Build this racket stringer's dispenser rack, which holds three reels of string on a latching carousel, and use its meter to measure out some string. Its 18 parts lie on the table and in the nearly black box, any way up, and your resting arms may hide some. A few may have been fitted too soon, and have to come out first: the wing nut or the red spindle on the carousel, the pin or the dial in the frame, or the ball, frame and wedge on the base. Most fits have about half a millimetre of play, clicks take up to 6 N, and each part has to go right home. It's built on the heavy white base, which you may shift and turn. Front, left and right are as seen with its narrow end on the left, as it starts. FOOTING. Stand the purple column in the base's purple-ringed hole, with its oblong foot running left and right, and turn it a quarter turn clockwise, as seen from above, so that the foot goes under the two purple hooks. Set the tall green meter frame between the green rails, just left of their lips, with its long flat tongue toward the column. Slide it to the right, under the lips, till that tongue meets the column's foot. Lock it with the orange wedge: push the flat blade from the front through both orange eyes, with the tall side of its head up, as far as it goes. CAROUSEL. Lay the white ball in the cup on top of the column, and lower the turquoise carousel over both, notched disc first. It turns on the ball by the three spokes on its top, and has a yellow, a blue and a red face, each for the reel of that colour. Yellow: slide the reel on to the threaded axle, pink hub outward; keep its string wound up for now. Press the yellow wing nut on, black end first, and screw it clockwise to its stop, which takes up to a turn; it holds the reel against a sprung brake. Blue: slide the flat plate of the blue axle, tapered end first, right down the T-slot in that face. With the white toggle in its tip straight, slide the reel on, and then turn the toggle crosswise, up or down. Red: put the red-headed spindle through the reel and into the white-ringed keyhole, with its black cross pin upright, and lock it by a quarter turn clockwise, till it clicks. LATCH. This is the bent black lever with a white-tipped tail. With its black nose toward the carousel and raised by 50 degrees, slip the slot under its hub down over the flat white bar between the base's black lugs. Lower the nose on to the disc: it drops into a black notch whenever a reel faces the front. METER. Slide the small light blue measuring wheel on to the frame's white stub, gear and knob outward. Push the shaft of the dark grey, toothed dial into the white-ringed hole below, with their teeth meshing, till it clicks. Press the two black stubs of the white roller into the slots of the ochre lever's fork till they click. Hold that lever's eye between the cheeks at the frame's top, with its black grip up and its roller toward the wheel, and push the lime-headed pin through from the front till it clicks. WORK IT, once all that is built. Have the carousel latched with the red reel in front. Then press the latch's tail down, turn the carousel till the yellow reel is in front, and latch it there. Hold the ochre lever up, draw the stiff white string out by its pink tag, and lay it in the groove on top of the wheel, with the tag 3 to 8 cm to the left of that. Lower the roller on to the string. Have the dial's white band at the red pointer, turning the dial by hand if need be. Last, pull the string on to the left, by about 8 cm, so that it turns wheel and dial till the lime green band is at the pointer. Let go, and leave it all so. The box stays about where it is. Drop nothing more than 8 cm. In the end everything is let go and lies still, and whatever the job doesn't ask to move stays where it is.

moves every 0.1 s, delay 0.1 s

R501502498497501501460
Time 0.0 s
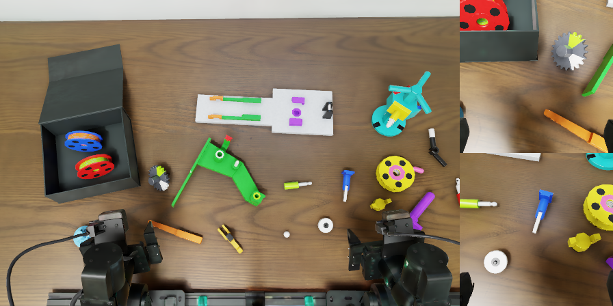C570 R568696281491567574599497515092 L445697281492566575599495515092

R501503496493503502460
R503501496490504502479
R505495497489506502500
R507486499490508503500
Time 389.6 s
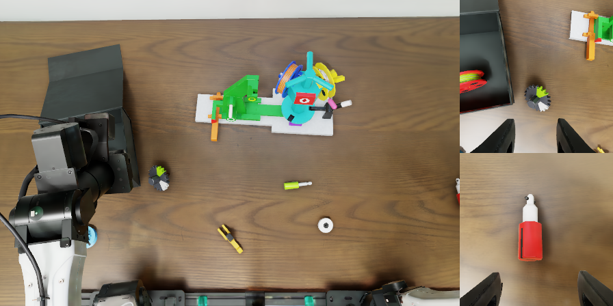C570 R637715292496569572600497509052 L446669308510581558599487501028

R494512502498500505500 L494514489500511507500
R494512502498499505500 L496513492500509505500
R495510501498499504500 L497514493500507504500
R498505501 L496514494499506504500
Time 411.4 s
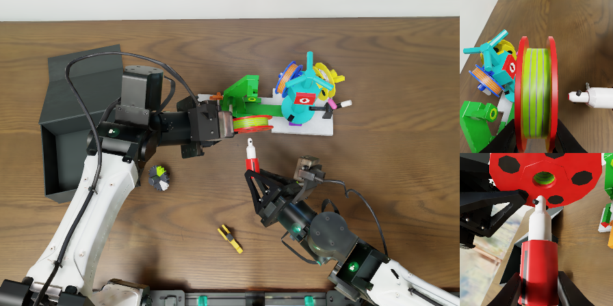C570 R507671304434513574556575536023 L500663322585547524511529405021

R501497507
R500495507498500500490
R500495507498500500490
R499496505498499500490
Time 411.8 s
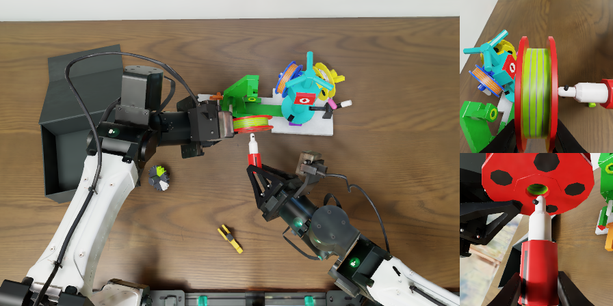C570 R508670306435515575556576533023 L500663322585547524511529405021

R499497503
R498498501
R498499500
R498499500
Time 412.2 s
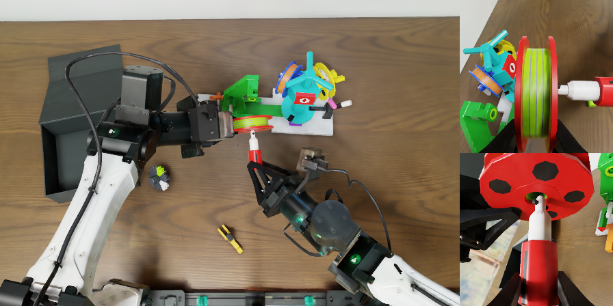C570 R508670307435515574556576533023 L500663322585547524511529405021

hold
hold
hold
hold
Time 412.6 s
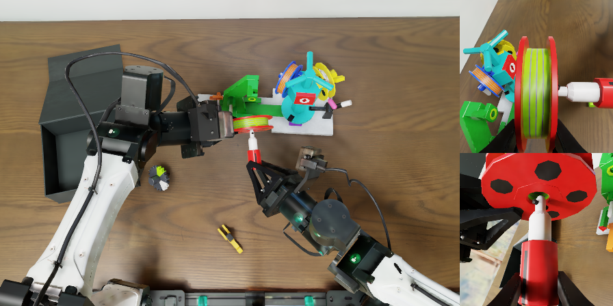C570 R508670307435516574556576533023 L500663322585547524511529405021

hold
R499499501
R499498502
R499498503
R500498504
R500499503
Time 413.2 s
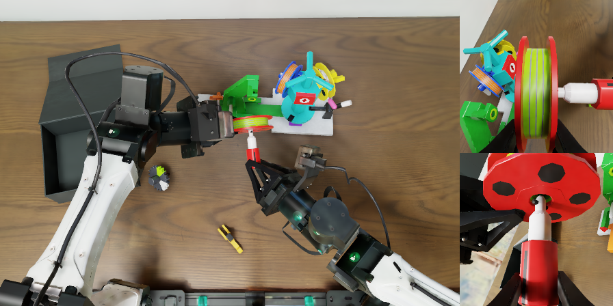C570 R507669308435516574556576533023 L500663322585547524511529405021

R500499502
hold
hold
hold
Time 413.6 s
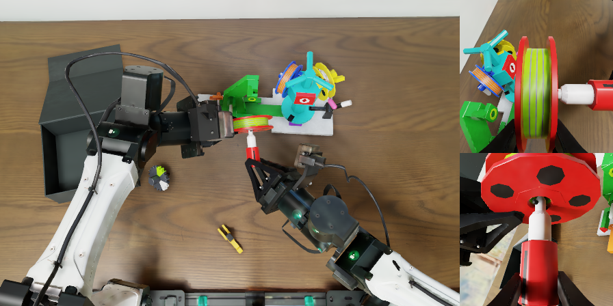C570 R507669308434516574556576533023 L500663322585547524511529405021

hold
R500499502
R500499503
R500498503
R500498502
R500498502
hold
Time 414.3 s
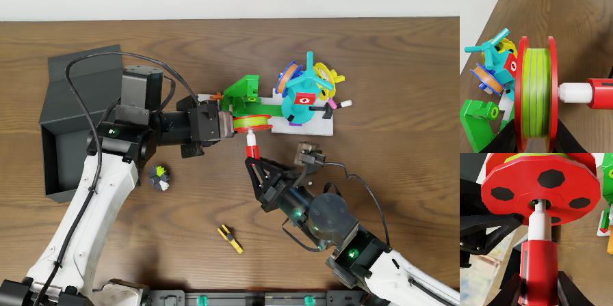C570 R507669309434517574556576532023 L500663322585547525511530405021

hold
hold
hold
hold
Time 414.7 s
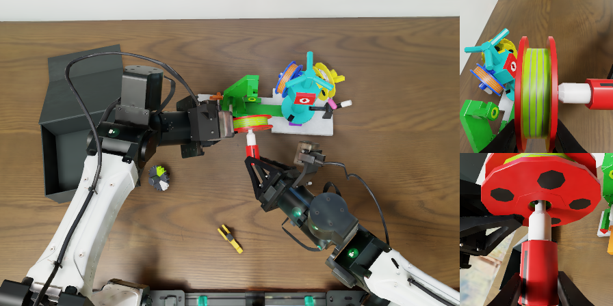C570 R507669309434516574556576532023 L500663322585547525511529405021

hold
hold
R500499502
R500498505
R500496507501501500490
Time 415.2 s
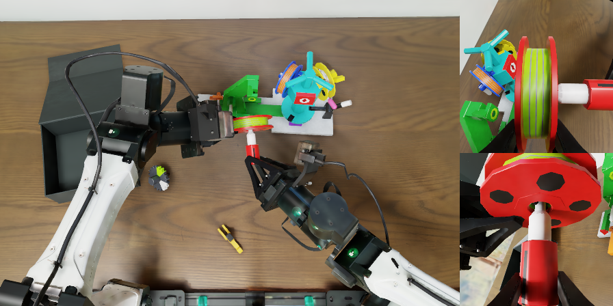C570 R507669309435516574556577533023 L500663322585547524511529405021

R499496507
R498497506
R499496507
R500496508
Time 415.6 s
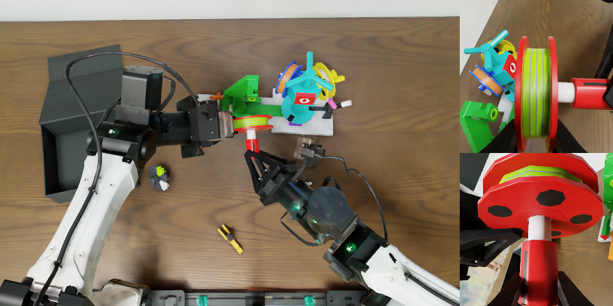C570 R507668312435516575556577532023 L500663322585547524511529405021

R500496506
R500497507
R499496508
R499496509
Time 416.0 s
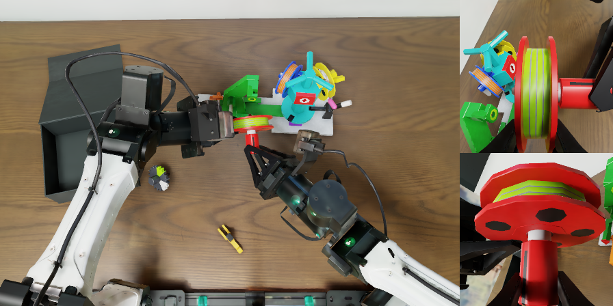C570 R506667315435516575556577532023 L500663322585546524511529405021

R500497506
R499499501
R498499499501499500490
R498499499
